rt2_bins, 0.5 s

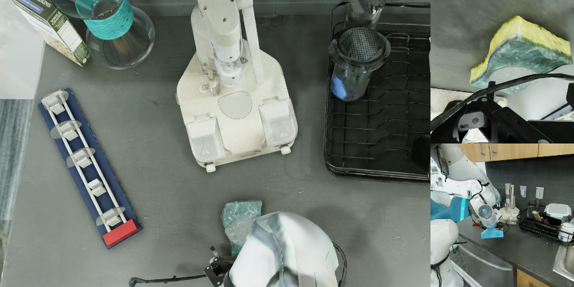R 432 45 41, 54 39 -75, -58 82 2, 82. Camera 323 -10 888, 31 11 -95, 3 -99 -10

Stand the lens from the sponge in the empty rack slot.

0 127 128 127 129 128 128 21
